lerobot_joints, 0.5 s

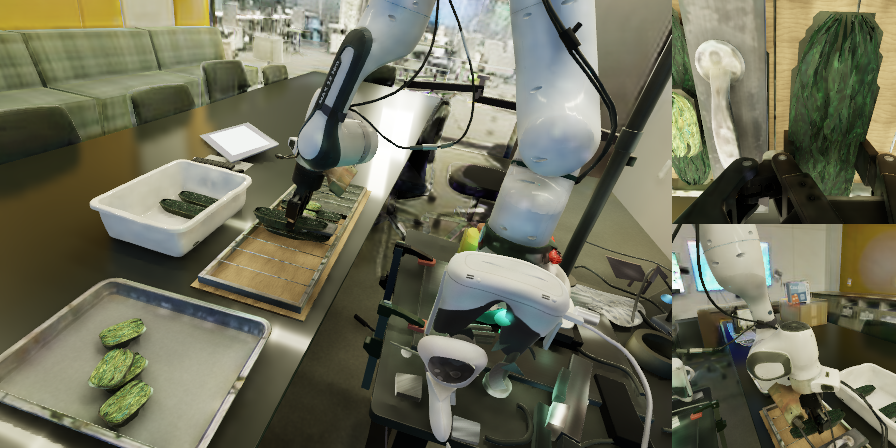R joints -9 25 6 -144 19 181 -30, 493 -43 95, 20 3 -98, -12 99 0, 45. Camera 123 716 586, 28 -82 -50, -92 -38 12
{"j1.pos": -8.7, "j2.pos": 24.5, "j3.pos": 6.0, "j4.pos": -144.4, "j5.pos": 19.3, "j6.pos": 180.6, "j7.pos": -29.9, "grip.pos": 51}

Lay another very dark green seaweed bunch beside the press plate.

{"j1.pos": -10.6, "j2.pos": 26.0, "j3.pos": 7.5, "j4.pos": -143.5, "j5.pos": 19.3, "j6.pos": 181.9, "j7.pos": -30.6, "grip.pos": 5}
